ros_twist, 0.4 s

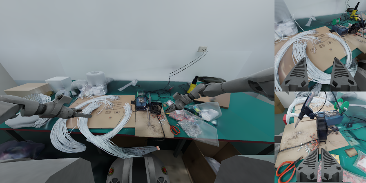R 439 -281 65, 19 57 -80, 95 -31 0, 10. L 333 419 144, 61 -36 -71, -50 -87 0, 119. Base. Camera -129 24 586, 88 -2 -47, -2 -100 1

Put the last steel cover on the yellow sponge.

right_twist: {linear: {x: -0.104, y: 0.088, z: 0.005}, angular: {x: -0.06, y: 0.02, z: 0.39}}
right_gripper: {position: 0.010}
left_twist: {linear: {x: 0.000, y: 0.000, z: 0.000}, angular: {x: 0.00, y: 0.00, z: 0.00}}
left_gripper: {position: 0.119}
cmd_vel: {linear: {x: 0.000, y: 0.000}, angular: {z: 0.000}}
